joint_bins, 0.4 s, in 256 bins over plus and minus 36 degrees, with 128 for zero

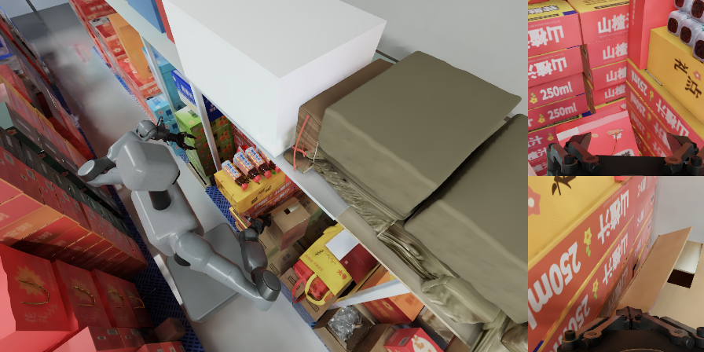R joints 3 30 -84 116 77 6 37, 479 -108 384, 72 37 -58, 45 -89 -1, 0. L joints 133 -49 -113 -123 -52 35 49, 296 451 643, 76 -31 -57, -37 -93 1, 89. Camera 97 -615 1795, 30 46 -84, 83 -56 0

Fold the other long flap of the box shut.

128 123 126 119 128 129 113 0 128 128 128 128 128 128 128 255
